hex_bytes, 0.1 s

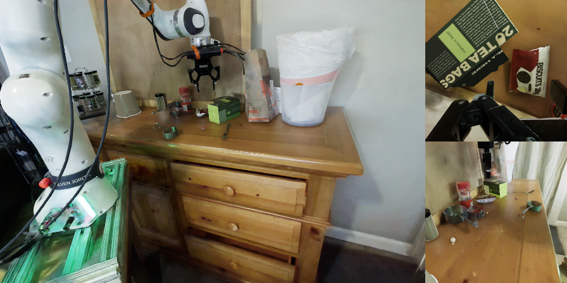R -50 215 957, 0 100 0, -100 0 -5, 66. Camera 347, -4 45 89, 100 10 0

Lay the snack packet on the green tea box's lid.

7FB7FA7FE7F87FE7FB3EA
